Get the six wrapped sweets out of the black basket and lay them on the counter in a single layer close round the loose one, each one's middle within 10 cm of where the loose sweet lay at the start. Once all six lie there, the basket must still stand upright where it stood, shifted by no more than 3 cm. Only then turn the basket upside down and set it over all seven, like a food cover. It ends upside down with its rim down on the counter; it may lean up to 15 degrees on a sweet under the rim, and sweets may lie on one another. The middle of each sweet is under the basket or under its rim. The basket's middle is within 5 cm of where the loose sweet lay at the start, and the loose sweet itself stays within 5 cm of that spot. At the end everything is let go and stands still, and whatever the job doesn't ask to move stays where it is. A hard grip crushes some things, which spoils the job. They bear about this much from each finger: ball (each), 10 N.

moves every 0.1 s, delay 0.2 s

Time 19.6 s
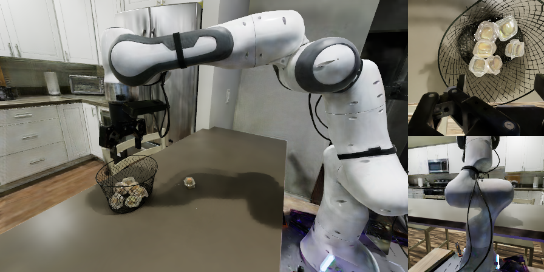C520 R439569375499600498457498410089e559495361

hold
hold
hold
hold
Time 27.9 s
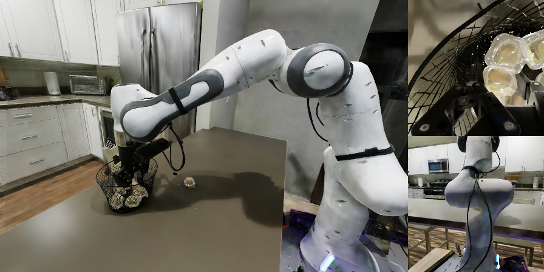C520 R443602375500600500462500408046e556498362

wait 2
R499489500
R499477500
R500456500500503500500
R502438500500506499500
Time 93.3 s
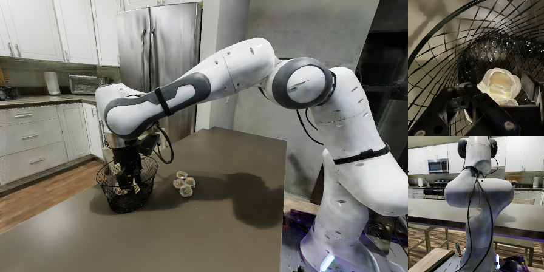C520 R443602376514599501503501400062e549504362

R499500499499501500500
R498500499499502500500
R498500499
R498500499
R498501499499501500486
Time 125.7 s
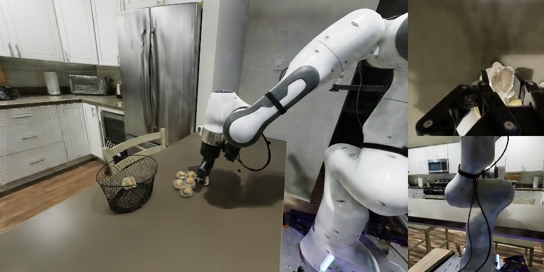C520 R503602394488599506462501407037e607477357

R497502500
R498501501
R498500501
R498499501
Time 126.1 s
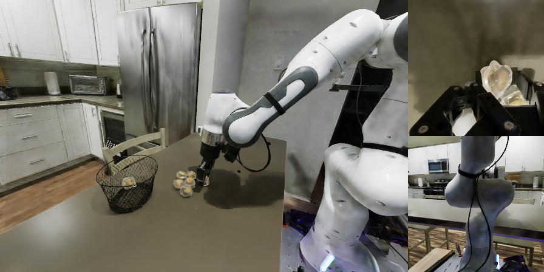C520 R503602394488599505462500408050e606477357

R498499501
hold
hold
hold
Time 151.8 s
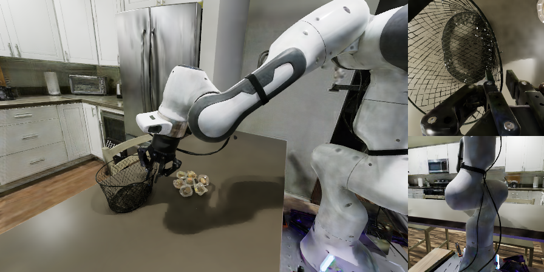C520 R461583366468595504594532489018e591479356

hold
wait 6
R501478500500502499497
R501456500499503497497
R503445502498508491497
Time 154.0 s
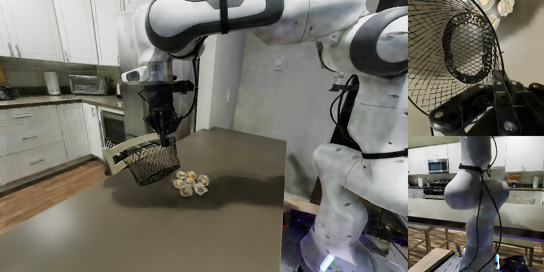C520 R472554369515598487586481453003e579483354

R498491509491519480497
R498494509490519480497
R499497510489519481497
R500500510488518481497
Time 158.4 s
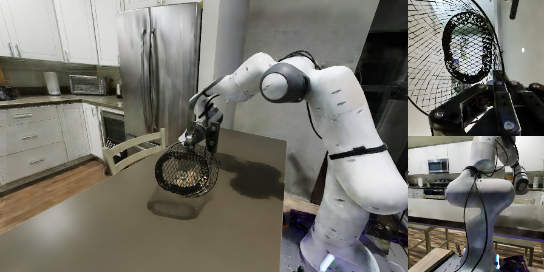C520 R486557382488489401502401510003e560500382

hold
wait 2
R501509500
R501518500
R501523500
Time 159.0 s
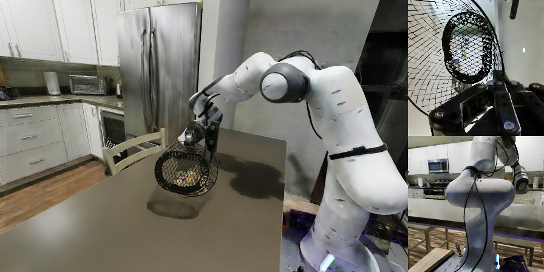C520 R486557382488490401501401510003e560501382

R501525500
R502523501
R502521503
R503519511503500503497
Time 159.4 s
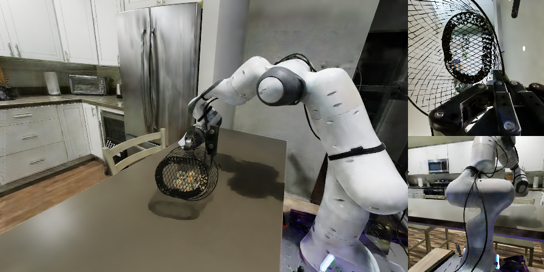C520 R486562382488489401499401512003e558503383

R504518519504500503497
R505519524505500503497
R506523528506499502497
R507529529508499502497
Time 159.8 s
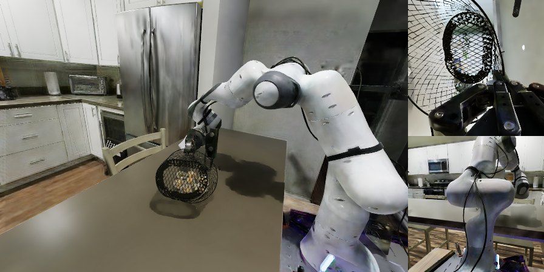C520 R486565384487488402499401512003e556505385

R507534529510498501497
R506538526512498500497
R505542524514498500497
R505543521515498499496
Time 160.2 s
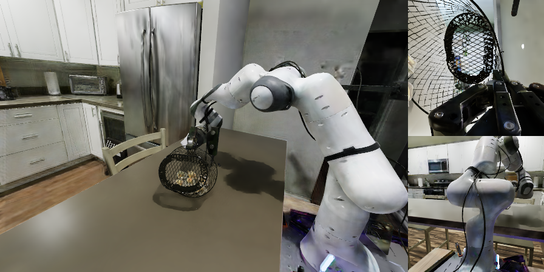C520 R487565392486489402500401511004e556508389

R505544519515498499496
R505540517515498499514
R504537516515498500512
R504537514516498500525
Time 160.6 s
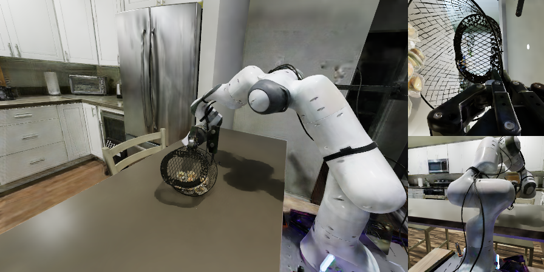C520 R488567397486493401499400507007e556510391

R504534513516498500523
R505523507513498500531
R505517504512498501522
R505514499512498501537
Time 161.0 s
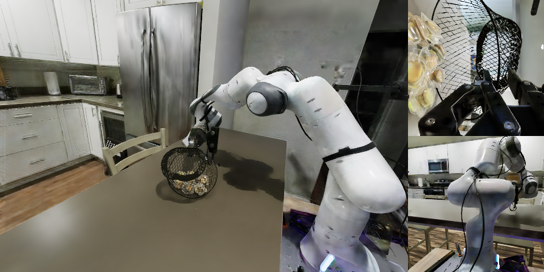C520 R488574401486503401497400498031e555511392

R504513495512497501532
R505519496514497501540
R506524498515498501532
R507529500515498501523
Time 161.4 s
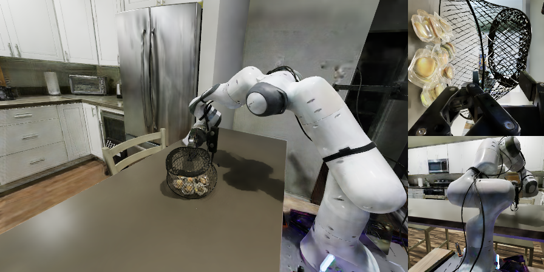C520 R487577402486509401496400491062e555511392

R508530502515498501514
R510529505514498501500
R510527508513498501500
R511522510512498501500
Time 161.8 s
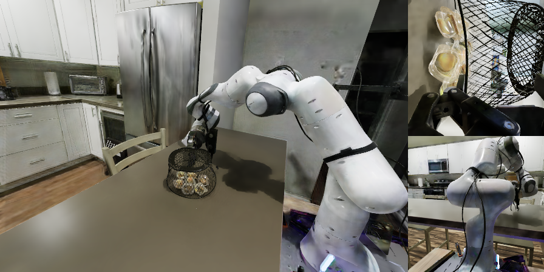C520 R487584403487520403495402481089e554511390

R511518510512498501500
R510516508513498500500
R509515506516497500500
R508511504518497500500
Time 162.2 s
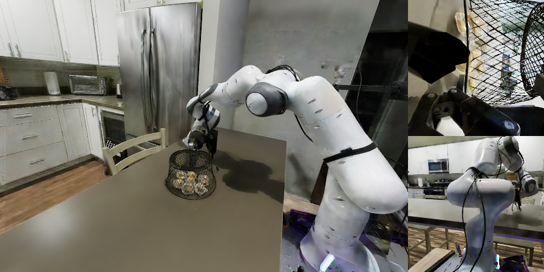C520 R487588406486527405494404473089e554511390

R508506503520497500500
R510498509516497500500
R513492516512497501500
R515487523510498501500
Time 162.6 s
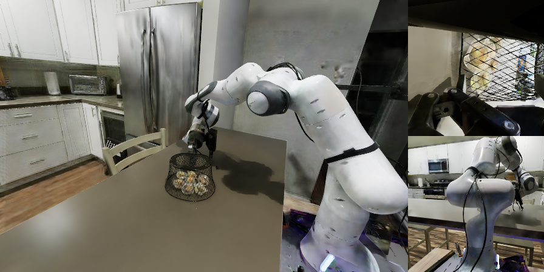C520 R487592408488540409492408461089e554509387

R515484529510499500500
R513476531513498500500
R512469532515498499500
R511461531518498498500
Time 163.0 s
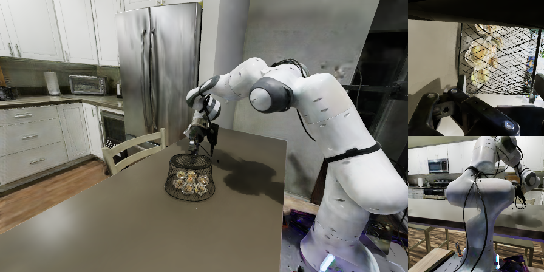C520 R488589413488546412493411455089e555507387

R510457531520498497500
R509468522516498498500
R507482513511499498500
R506496505507499498500
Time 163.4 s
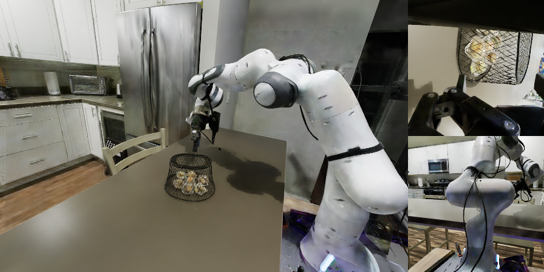C520 R490577423489558419493419443089e559503386

R506505502505499498500
R506507501505498498500
R505506501504498499500
R504505500503499499500
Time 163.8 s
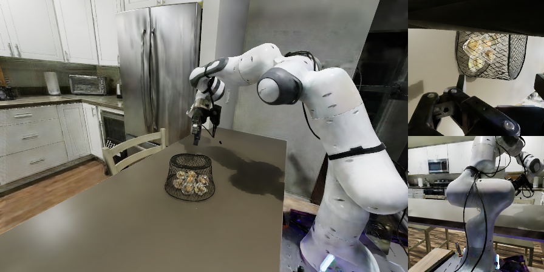C520 R490573425489561422492421439089e561501386

R504502500
R504501500
R503499500
R502498499
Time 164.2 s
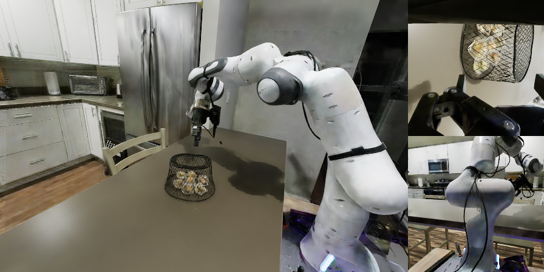C520 R491575426491564424491423437089e561501385

R501497499
R501498498
R500498499
hold
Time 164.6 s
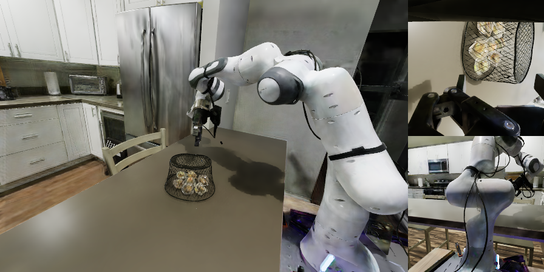C520 R492575426491564424491423436089e561501384

hold
hold
hold
hold
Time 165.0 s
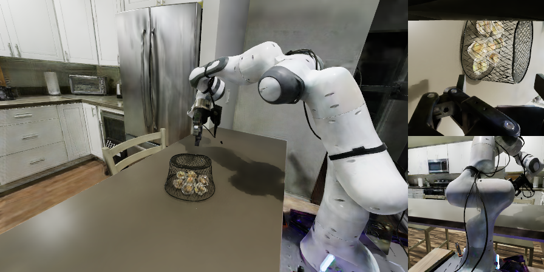C520 R492574426490564424492423436089e561500384

hold
hold
hold
hold
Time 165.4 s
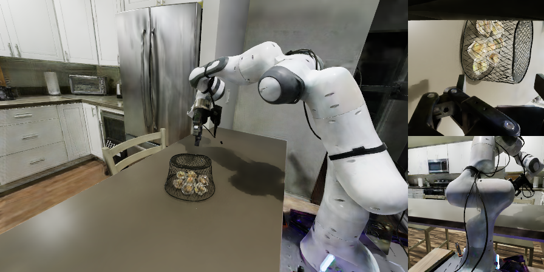C520 R492574425490564424492423436089e561500384

hold
hold
hold
hold
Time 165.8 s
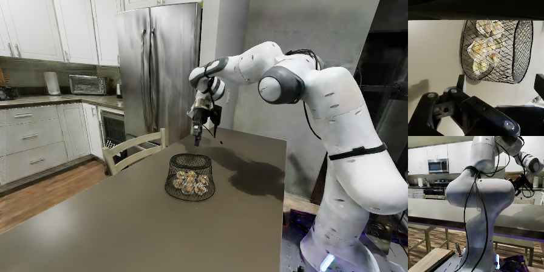C520 R492574425490564424492423436089e561500384

hold
hold
hold
hold
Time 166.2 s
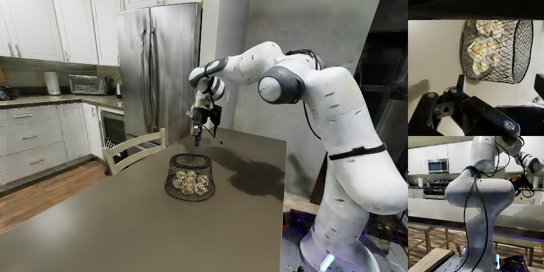C520 R492574425491564424492423436089e561500384

done
